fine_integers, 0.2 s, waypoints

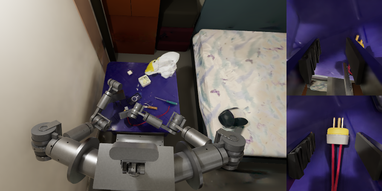R 381 148 53, 39 31 -87, 41 -90 -14, 47. L 435 221 76, -33 -12 -94, 35 -94 0, 30. Camera -28 -27 1398, 40 1 -92, 5 -100 1
38103,14816,5282,-27723,-5539,-6651,4737,43500,22125,7591,29873,5379,-5375,2996

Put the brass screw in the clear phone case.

38086,14811,5276,-27744,-5533,-6653,4608,43750,28212,9804,29983,5389,-4834,3035
